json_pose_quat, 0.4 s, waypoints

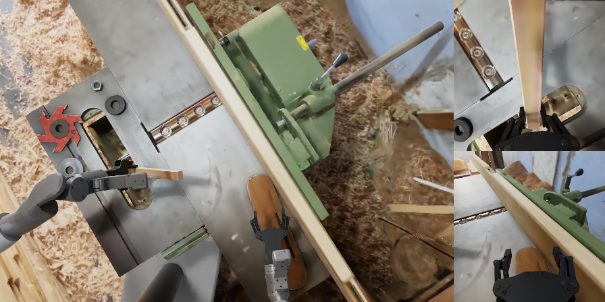R 468 -331 155, 93 26 -27, 27 -96 2, 72. L 511 86 109, 24 -34 -91, -96 -24 -16, 25. Camera 547 -196 1144, 8 2 -100, 19 -98 0
{"right": {"position": [0.468, -0.331, 0.155], "rotation": [0.075, -0.790, -0.115, -0.598], "gripper": 0.072}, "left": {"position": [0.511, 0.086, 0.109], "rotation": [0.058, 0.760, -0.615, 0.202], "gripper": 0.025}}

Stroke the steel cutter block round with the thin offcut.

{"right": {"rotation": [0.074, -0.790, -0.115, -0.598]}, "left": {"position": [0.411, 0.129, 0.070], "rotation": [-0.074, 0.652, -0.755, -0.001], "gripper": 0.000}}
